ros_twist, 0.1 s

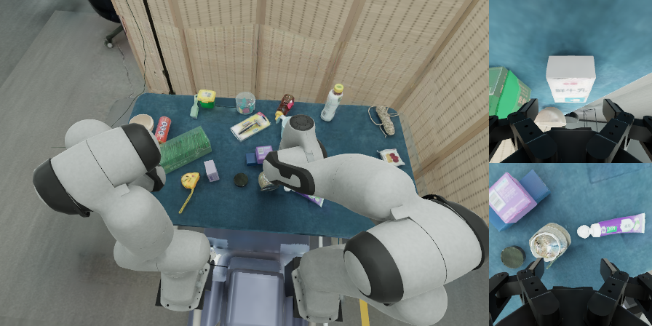R 352 -105 176, 0 0 -100, -44 -90 0, 75. L 324 514 73, 67 32 -67, -44 90 0, 85. Camera -113 26 1106, 47 3 -88, 8 -100 1

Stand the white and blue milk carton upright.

right_twist: {linear: {x: 0.000, y: 0.000, z: 0.000}, angular: {x: 0.00, y: 0.00, z: 0.00}}
right_gripper: {position: 0.075}
left_twist: {linear: {x: 0.042, y: 0.019, z: -0.058}, angular: {x: 0.00, y: 0.00, z: 0.00}}
left_gripper: {position: 0.085}
